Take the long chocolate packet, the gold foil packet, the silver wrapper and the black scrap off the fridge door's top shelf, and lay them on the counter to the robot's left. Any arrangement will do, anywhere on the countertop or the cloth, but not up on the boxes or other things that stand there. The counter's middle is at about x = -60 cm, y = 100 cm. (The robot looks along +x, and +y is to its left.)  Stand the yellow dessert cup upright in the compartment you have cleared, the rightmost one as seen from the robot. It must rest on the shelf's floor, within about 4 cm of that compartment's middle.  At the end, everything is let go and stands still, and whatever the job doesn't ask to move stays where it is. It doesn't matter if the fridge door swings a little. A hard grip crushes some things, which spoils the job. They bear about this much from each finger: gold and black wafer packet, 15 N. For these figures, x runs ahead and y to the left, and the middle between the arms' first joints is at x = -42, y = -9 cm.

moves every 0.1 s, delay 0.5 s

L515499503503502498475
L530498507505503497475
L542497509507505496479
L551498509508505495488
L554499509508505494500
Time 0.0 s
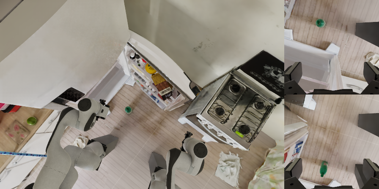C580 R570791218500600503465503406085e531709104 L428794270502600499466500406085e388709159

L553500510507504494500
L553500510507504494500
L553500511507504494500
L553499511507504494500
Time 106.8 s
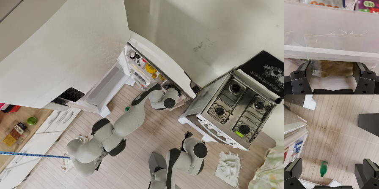C580 R570791218500600503465503406085e531709104 L562819322525582551415494552056e455734229

L496499500502500499490
L496494500503500498490
L496491498504500497490
L496486495504502496490
L495482494504503495490
L493477493504505494490
L492472493504506493490
L491466492504506493490
L490462491504507493490
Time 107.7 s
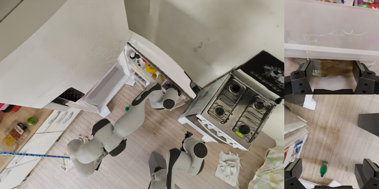C580 R570791218500600503465503406085e531709104 L563819323527580554415493552055e455734229

L489458488503508494490
L487457486502509494490
L475451478497510498490
L465445470494512501490
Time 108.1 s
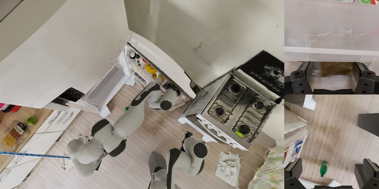C580 R570791218500600503465503406085e531709104 L563817323534575556417495556055e454732228

L463449469493511503490
L462456469494508504490
L470471473496505505490
L479483475497504504490
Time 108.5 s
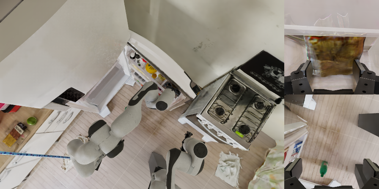C580 R570791218500600503465503406085e531709104 L562809322541572556421497561055e449727227

L486490479497503503490
L490492483497502503490
L490491487498502502490
L490489489498502502490
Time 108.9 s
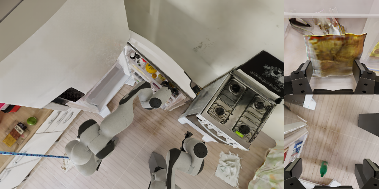C580 R570791218500600503465503406085e531709104 L555798319545574550425500567055e440720227

L491488490
L493489493
L495493495
L498498498
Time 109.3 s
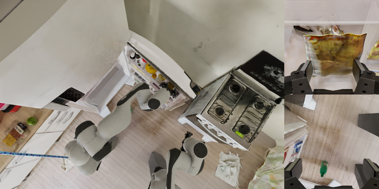C580 R570791218500600503465503406085e531709104 L554798316544576548426500567055e437717225

L500502500
L502504502
L503503502
L504501503
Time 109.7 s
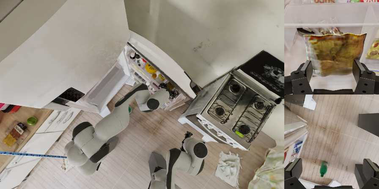C580 R570791218500600503465503406085e531709104 L552795314544577547427500569055e435716224

L504501503
L504501503
L504501503
L504500503
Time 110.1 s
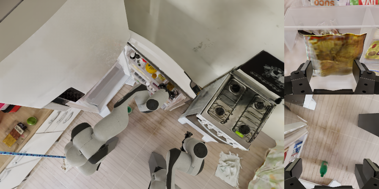C580 R570791218500600503465503406085e531709104 L551795313544577546427500569055e434715223

L504499503
L504498503
L504498503
L503499502
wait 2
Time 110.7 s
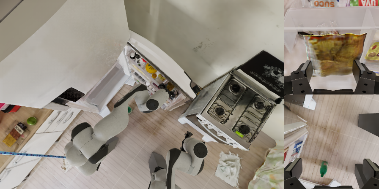C580 R570791218500600503465503406085e531709104 L551795313543577546427500569055e434715223

hold
hold
hold
L486498495500498501490
